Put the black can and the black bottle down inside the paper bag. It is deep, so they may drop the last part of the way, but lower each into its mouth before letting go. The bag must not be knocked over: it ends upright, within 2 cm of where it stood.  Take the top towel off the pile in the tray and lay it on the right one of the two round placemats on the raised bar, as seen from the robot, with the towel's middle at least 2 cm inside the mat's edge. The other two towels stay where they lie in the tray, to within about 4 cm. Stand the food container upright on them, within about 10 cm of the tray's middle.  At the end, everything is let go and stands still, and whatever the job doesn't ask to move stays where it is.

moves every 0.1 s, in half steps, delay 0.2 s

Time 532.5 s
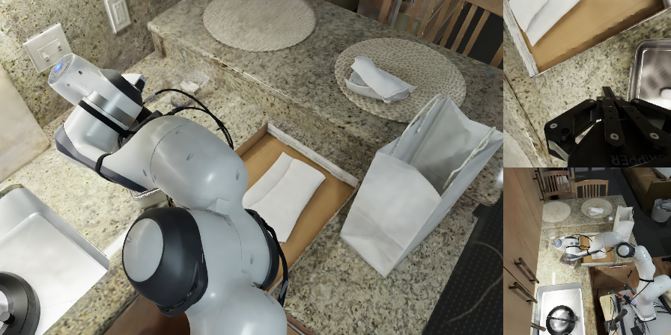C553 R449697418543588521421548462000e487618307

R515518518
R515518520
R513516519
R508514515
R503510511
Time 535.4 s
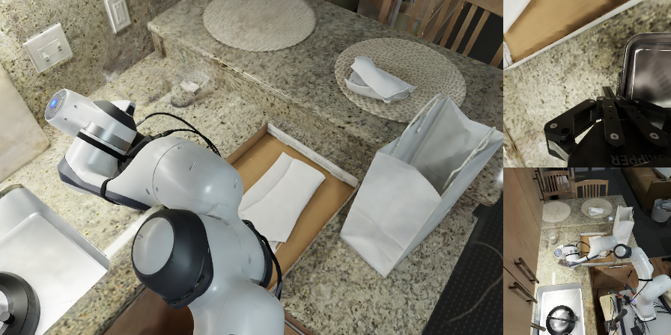C553 R440715417542587526425549456000e486627310

R437490456501476498500
R434490451501474498500
R432488446501472498500
R439488448501474498500
R442488445499474497500
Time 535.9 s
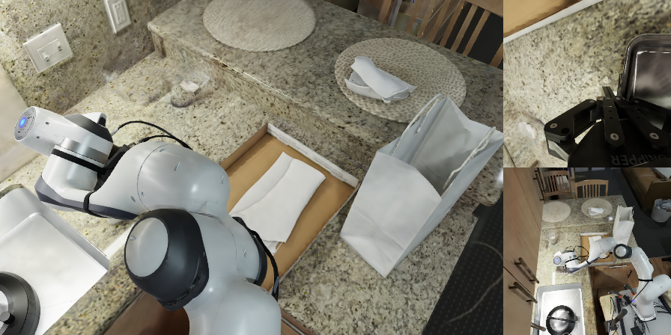C553 R426716410538587532432549445000e484625309

R447486449499476497500
R454486453501478498500
R461486458501478498500
R476486471501484498500
R483486475499486497500
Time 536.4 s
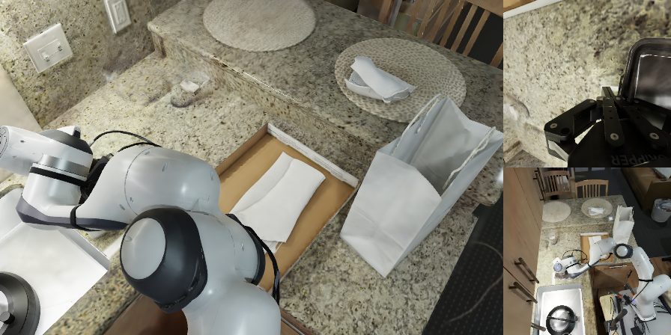C553 R414716402533587536440549437000e484622309

R486486479499488497500
R486486479501488498500
R486488479501488498500
R487488481501488498500
R487486481498488499500
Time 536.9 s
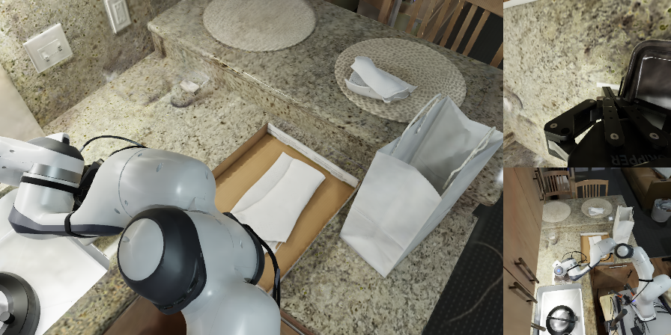C553 R410716398531587538444550434000e483621308

R487486481498490499500
R490486484498490499500
R496486488498492499500
R499488491500492500500
R501488492501494498500
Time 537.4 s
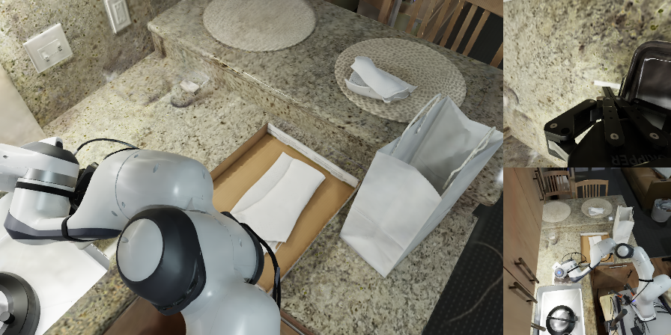C553 R407716396530587540446550432000e483620308

R502488494499494497500
R502488494
R504488495
R503488497
R505492497
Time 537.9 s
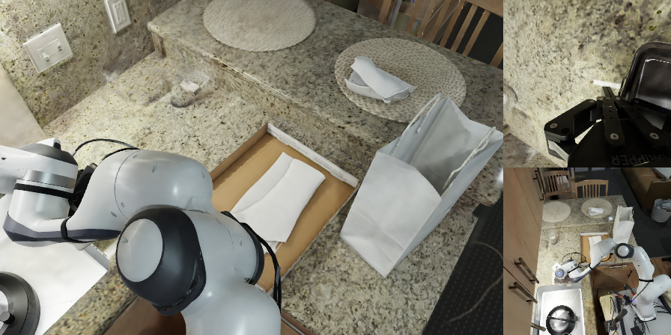C553 R407715395530587540448550431000e483620308

R504494499
hold
hold
hold
R499464497502502501520
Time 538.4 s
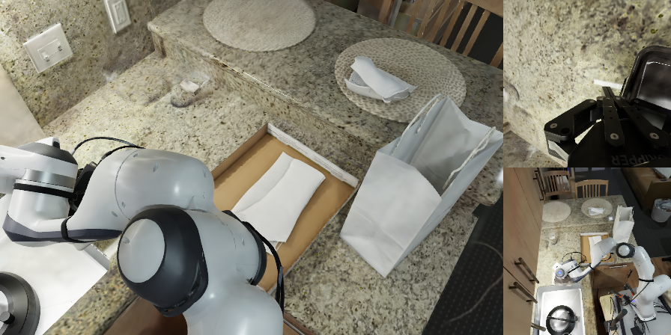C553 R408714395530586541449550430000e484618307

R497426497505500497520
R481410475516500489540
R471410448527502477540
R459432425535504470539
R451450418543504466530
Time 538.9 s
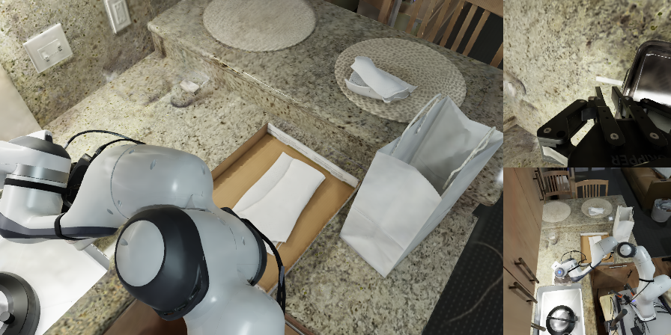C553 R405704393530584545451554431030e482614305

R463466446539504473521
R468480458542504474540
R473486466544504475533
R483490482538504481530
R475498479538502481523
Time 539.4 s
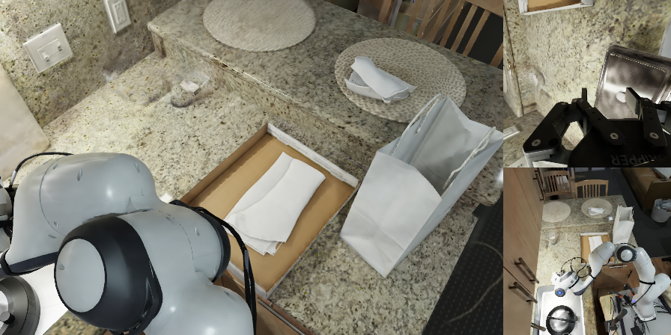C553 R396699379543570557461571442063e471607301

R475500481538502481515
R473504480537502483506
R475502487529502489500
R473504491527502490500
R478508497524502491500
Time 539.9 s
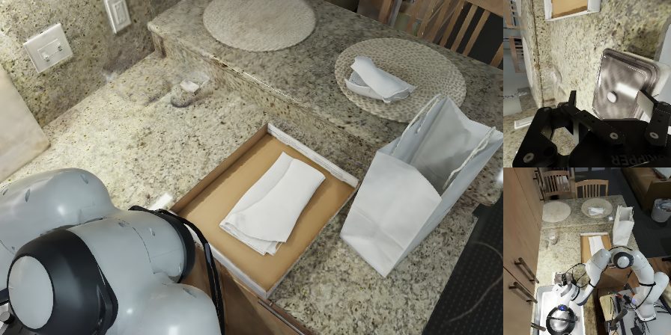C553 R393701373551553568471585455089e461608299

R480512497521502492500
R476516496521502494500
R474518496518502496500
R472518497518502496500
R472518497518502496500
